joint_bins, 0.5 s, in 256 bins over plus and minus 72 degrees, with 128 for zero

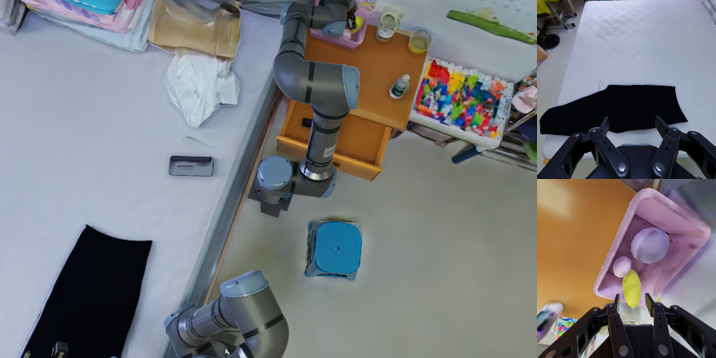R joints -168 -115 -96 -45 71 -107, -79 -1044 119, -27 -28 -92, 46 -88 13, 51. L joints -44 -54 -110 -85 70 42, 382 410 416, 48 0 -88, -1 -100 0, 88. Camera -100 10 1718, 7 -21 -98, -94 -33 0

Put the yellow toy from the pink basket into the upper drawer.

128 128 128 128 128 128 148 128 128 128 128 128 128 255
